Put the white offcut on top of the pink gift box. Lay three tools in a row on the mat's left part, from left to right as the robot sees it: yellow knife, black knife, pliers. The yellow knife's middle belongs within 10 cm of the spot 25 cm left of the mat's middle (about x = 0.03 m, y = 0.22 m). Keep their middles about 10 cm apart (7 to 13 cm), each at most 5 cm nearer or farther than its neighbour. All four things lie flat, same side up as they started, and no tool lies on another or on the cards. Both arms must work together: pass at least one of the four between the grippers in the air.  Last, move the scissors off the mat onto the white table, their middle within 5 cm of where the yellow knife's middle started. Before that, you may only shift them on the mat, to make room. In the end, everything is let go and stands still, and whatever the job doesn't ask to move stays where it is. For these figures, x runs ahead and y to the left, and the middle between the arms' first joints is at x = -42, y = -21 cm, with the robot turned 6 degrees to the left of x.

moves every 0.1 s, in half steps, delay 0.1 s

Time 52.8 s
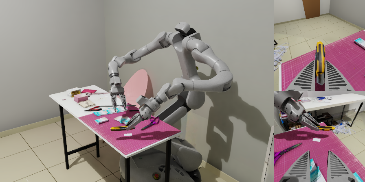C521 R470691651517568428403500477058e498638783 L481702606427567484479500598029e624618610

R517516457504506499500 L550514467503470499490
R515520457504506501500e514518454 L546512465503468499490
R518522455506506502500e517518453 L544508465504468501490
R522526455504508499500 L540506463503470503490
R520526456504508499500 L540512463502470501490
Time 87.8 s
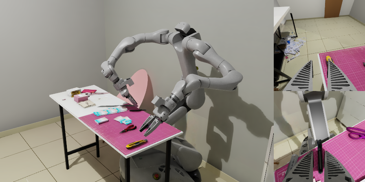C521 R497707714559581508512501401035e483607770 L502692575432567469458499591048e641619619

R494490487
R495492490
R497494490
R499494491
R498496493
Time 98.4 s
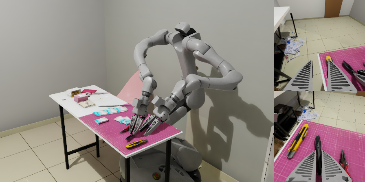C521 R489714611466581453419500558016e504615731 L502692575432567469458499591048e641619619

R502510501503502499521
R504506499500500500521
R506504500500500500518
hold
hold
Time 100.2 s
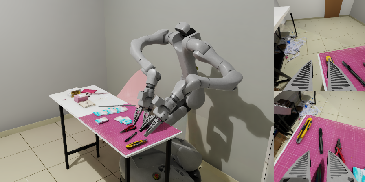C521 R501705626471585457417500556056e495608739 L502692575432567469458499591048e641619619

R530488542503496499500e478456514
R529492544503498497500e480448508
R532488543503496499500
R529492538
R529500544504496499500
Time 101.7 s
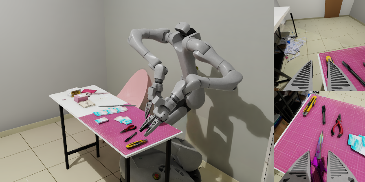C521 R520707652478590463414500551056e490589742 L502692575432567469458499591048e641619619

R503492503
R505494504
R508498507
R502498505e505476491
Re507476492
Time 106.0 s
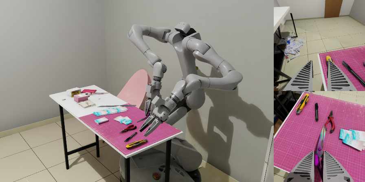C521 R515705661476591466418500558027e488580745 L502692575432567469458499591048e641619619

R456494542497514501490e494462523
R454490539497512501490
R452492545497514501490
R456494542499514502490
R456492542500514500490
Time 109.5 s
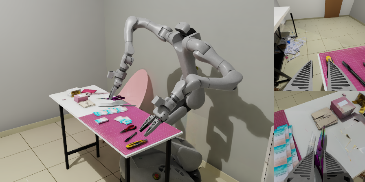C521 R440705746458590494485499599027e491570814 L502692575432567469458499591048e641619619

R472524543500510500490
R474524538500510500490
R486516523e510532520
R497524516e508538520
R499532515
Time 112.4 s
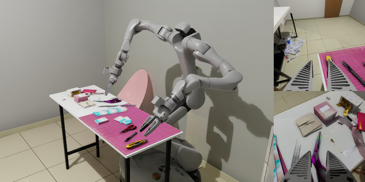C521 R432697761458591498493499600050e501577828 L502692575432567469458499591048e641619619

R494476504
R500494500
hold
hold
hold
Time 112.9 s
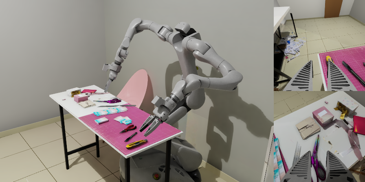C521 R431695761458591497493500600050e504577831 L502692575432567469458499591048e641619619

hold
hold
hold
hold
hold
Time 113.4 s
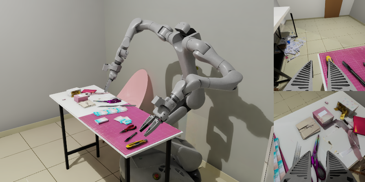C521 R431694761458591497493500600050e504577831 L502692575432567469458499591048e641619619

hold
hold
hold
hold
hold
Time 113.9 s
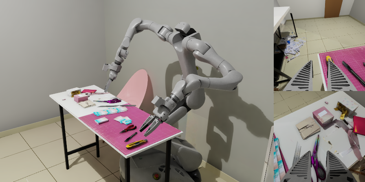C521 R432694761458591497493500600050e504577831 L502692575432567469458499591048e641619619

done
